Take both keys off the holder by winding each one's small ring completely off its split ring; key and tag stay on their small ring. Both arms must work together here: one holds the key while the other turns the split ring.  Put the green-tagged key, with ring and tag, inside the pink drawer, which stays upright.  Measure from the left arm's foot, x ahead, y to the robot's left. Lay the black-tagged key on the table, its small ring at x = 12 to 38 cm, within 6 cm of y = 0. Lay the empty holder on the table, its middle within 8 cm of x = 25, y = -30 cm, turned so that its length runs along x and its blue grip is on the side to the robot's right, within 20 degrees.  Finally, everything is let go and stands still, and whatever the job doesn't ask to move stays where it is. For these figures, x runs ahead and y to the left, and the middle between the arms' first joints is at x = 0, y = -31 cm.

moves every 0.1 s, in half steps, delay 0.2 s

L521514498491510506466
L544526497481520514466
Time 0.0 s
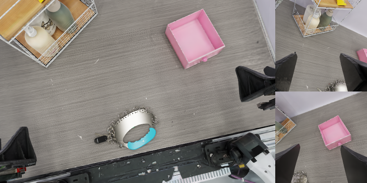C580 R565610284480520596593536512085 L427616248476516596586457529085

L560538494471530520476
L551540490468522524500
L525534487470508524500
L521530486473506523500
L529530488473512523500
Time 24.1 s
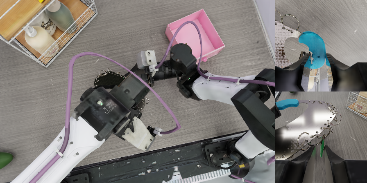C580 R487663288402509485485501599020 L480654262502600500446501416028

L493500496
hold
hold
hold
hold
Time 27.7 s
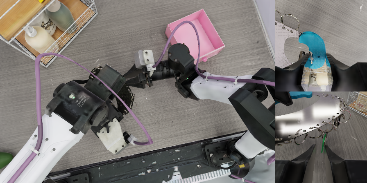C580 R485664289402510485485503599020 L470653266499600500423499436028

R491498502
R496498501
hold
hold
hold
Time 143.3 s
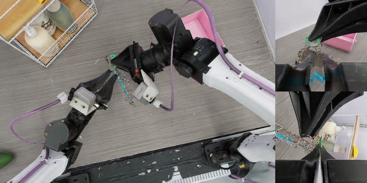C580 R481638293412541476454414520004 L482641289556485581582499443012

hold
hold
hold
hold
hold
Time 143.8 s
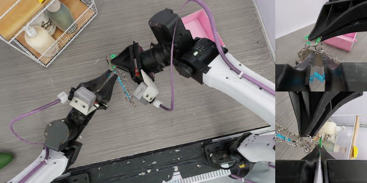C580 R481638293412541476454414520004 L482642289556485581582499443012

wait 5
L495500495
L491502492
L488502487
L486504487
L488502487
L492502488
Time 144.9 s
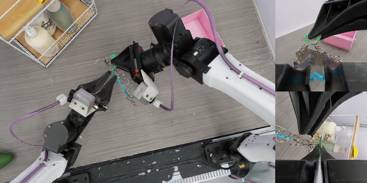C580 R481638293412541476454414520004 L482642288556485581582499443012

L498500491
L499500496
hold
hold
L496502501
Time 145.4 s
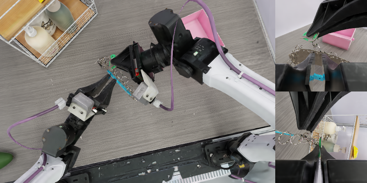C580 R481638293412541476454414520004 L481642286557485581582499442012

L496502501
hold
hold
hold
hold
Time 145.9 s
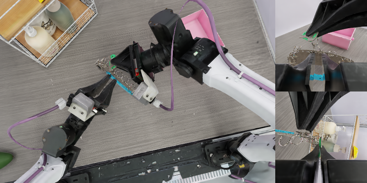C580 R481638293412541476454414520004 L481642286557485581582499442012

hold
hold
hold
hold
hold
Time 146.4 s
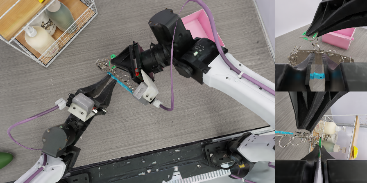C580 R481638293412541476454414520004 L481642286557485581582499442012

hold
hold
hold
hold
hold
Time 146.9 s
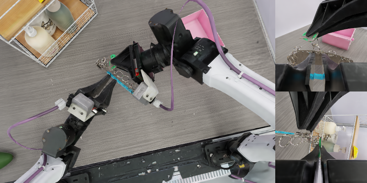C580 R481638293412541476454414520004 L481642286557485581582499442012

hold
hold
hold
hold
hold
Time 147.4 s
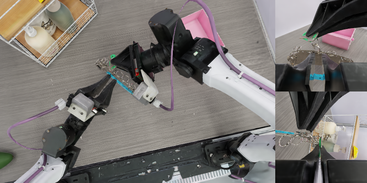C580 R481638293412541476454414520004 L481642286557485581582499442012

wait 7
L504500503
L507500508
L508498510
L507492514
L507484514
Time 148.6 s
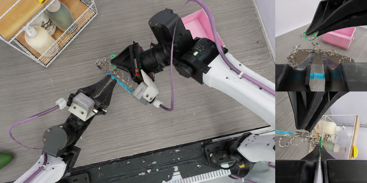C580 R481638293412541476454414520004 L482642286557486581582499442012

L507480514507498497500
L508478512507498497500
L506474511507500497500
L508470510509500498500
L509470508509500498500
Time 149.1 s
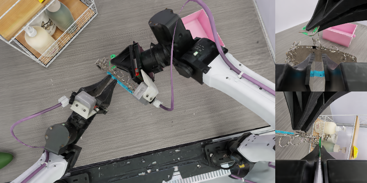C580 R481638293412541476454414520004 L481645286556489582582498443012

L507474508507500497500
L505484503
L502490500
L500492500
L500494498
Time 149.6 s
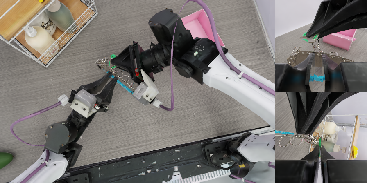C580 R481638293412541476454414520004 L482642288556486581582498443012

L500496498
hold
hold
hold
hold
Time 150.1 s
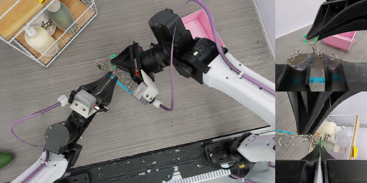C580 R481638293412541476454414520004 L483641288556485581582499443012

hold
hold
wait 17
L500500500500500500488
L500500500500500500488
L500500500500500500494
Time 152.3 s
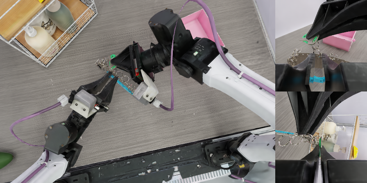C580 R481638294412542477454414520004 L483642288556485581582499443010

hold
hold
hold
hold
hold
hold
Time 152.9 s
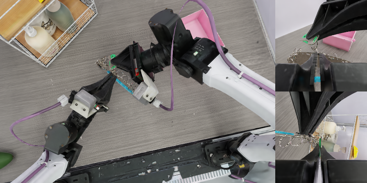C580 R481638294412542477454414520004 L482642288556485581582499443003

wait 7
L500500500500500500514
L500500500500500500510
L500502500500500500508
hold
hold
hold
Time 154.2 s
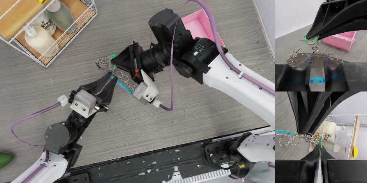C580 R481638294412542477454414520004 L482642288556485581582499443013

hold
hold
hold
L502500502
L503502505
L505502507
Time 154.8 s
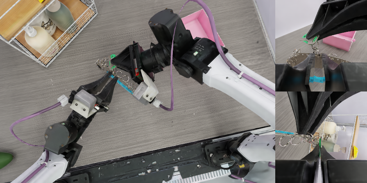C580 R481638294412542477454414520004 L482642288556485581582499443013

L505502507
L505498507
L503492505
L503492505
L503492505
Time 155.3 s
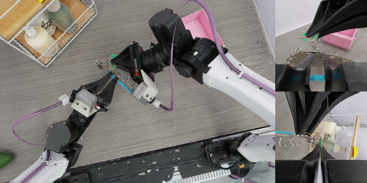C580 R481638294412542477454414520004 L483643288556486582582499443013

L503492505
L503492505
L501494504
L500496502
hold
hold
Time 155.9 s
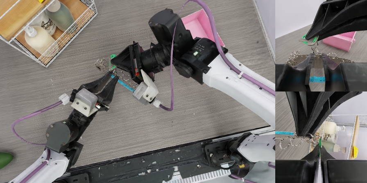C580 R481638294412542477454414520004 L483642288556485581582499443013

hold
hold
hold
hold
hold
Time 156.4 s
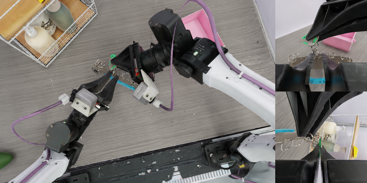C580 R481638294412542477454414520004 L483642289556485581582499443013

hold
hold
hold
hold
hold
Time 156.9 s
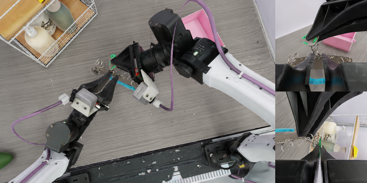C580 R481638294412542477454414520004 L483642289556485581582499443012

hold
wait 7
L498502502500500500488
L495502503500500500488
L495502503500500500494
L495502503
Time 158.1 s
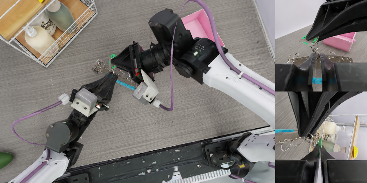C580 R481638294412542477454414520004 L483642289556485581582499443005

hold
hold
hold
hold
hold
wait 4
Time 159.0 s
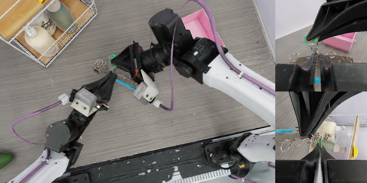C580 R481638294412542477454414520004 L483641289556484581582499443004

hold
hold
L500502500498500500514
L500502500500500500509
L500502500500500502507
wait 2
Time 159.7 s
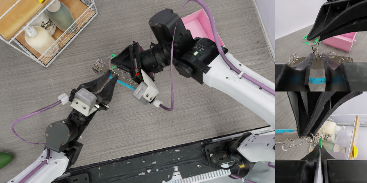C580 R482638294412542477454414520004 L483642289556485581582499443013

hold
L500496498
L502496498
L500494498
L500496500502490498500
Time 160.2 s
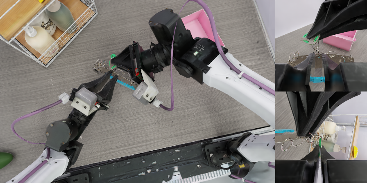C580 R482638294412542477454414520004 L483643289556486582582499443012

L500496500502480498500
L498498502502472498500
L498500500502466500500
L491502502502462500500
L487504503500460500500
L485504505500468498500
L485504505500478498500
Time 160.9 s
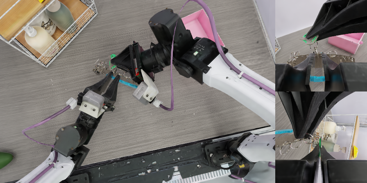C580 R482638294412542477454414520004 L484643289544485588589500455012

L489502506502486498500
L495498503502492498500
hold
L504498499
L504498499
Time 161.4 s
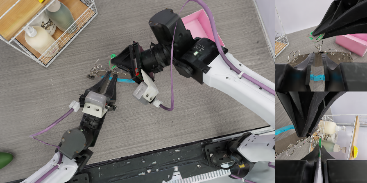C580 R482638294412542477454414520004 L482643289534486593594500465012

L504496499
L502496500
L502496500
hold
hold
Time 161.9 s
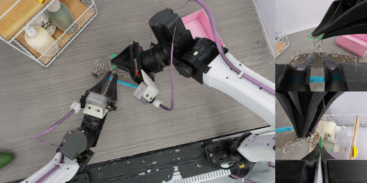C580 R482638294412542477454414520004 L482643289533485593594500466012

hold
hold
hold
hold
hold
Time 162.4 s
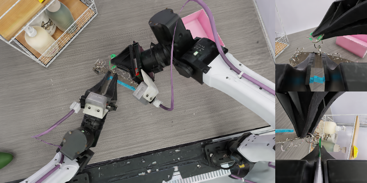C580 R482638294412542477454414520004 L482643289533485593594500466012

hold
hold
hold
hold
hold
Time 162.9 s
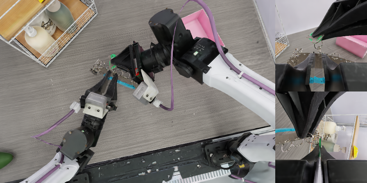C580 R482638294412542477454414520004 L482643289533485593594500466012

hold
hold
hold
hold
hold
